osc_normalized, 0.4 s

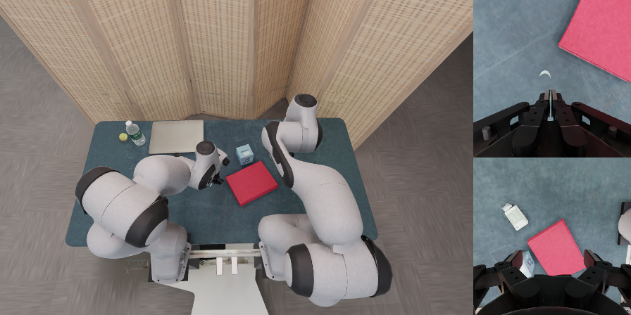R 330 -260 305, -1 1 -100, -100 4 2, 85. L 290 54 102, 0 -2 -100, -63 -78 1, 2. Camera -158 -26 1213, 46 -3 -89, -3 -100 2

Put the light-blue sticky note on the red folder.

[0.000, 0.000, 0.000, 0.000, 0.000, 0.000, -1.00, -0.017, -0.301, -0.001, 0.027, -0.016, 0.000, 1.00]
